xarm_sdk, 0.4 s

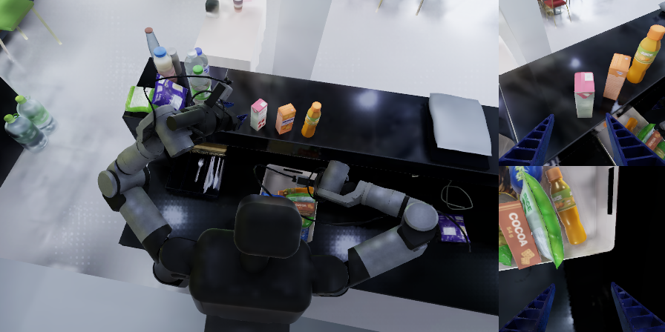R 384 -249 222, 35 1 -94, 93 -12 34, 64. L 460 88 582, 70 -54 -47, -61 -79 -1, 60. Camera -132 10 1352, 46 3 -89, 10 -100 2
right.set_servo_cartesian([384.3, -248.7, 221.7, 159.9, -2.8, 83.5])
right.set_gripper_position(529)
left.set_servo_cartesian([460.4, 88.4, 582.2, -179.3, -62.0, -38.2])
left.set_gripper_position(492)

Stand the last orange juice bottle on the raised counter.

right.set_servo_cartesian([394.1, -234.5, 206.2, 151.3, 4.4, 91.0])
right.set_gripper_position(530)
left.set_servo_cartesian([460.5, 88.6, 582.1, -179.3, -62.1, -38.3])
left.set_gripper_position(496)
